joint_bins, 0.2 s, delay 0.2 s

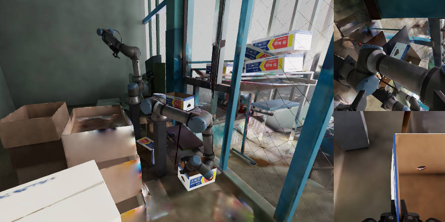R joints -155 -188 -72 142 -109 31, 81 -579 176, 12 56 -82, 98 -19 1, 5. L joints 31 -95 -53 -170 86 75, 5 593 1177, 47 -58 -66, 55 -40 74, 88. Camera -677 -1432 1173, 53 78 -34, 83 -56 0

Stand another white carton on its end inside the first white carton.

92 151 93 148 119 100 0 128 128 128 128 128 128 255
